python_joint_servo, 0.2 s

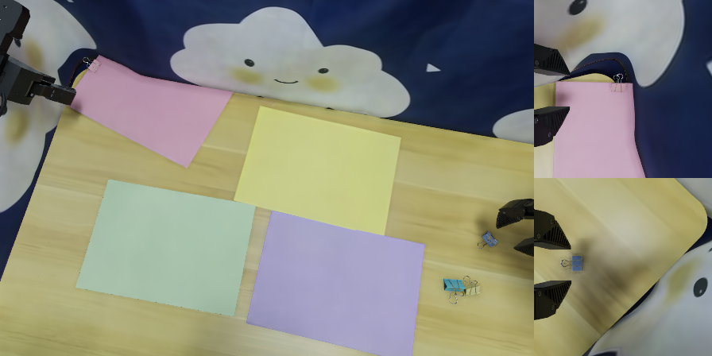R joints -53 -80 67 -115 -163 7 -75, 371 -360 81, 0 0 -100, -71 -70 0, 39. L joints -48 79 -46 -94 66 66 -8, 486 498 79, 37 2 -93, -28 -95 -14, 38. Camera 174 33 793, 29 6 -96, 19 -98 0
right.servo_j([-0.928, -1.402, 1.164, -1.999, -2.839, 0.125, -1.313])
right.gripper.move(0.039)
left.servo_j([-0.831, 1.370, -0.799, -1.639, 1.152, 1.158, -0.144])
left.gripper.move(0.038)

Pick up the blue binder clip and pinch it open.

right.servo_j([-0.908, -1.350, 1.192, -1.915, -2.789, 0.166, -1.264])
left.servo_j([-0.790, 1.386, -0.758, -1.683, 1.357, 1.166, 0.006])
left.gripper.move(0.039)
